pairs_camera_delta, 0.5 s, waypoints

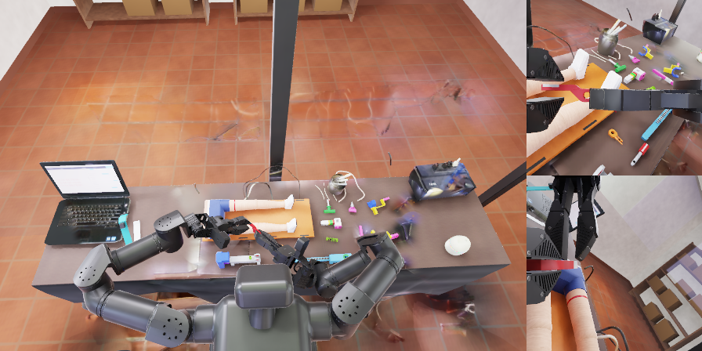R -20 247 1197, -71 -48 51, 61 -6 79, 12. L -72 209 1208, 72 2 69, -34 88 33, 20. Camera 1339, 0 -54 -84

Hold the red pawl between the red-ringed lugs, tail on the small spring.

R: position x=+0 y=+0 z=+0 rotation rx=-0.3 ry=-0.2 rz=+0.1 grip=-12 | L: position x=-35 y=-19 z=-59 rotation rx=+0.3 ry=+0.5 rz=+0.3 grip=+35
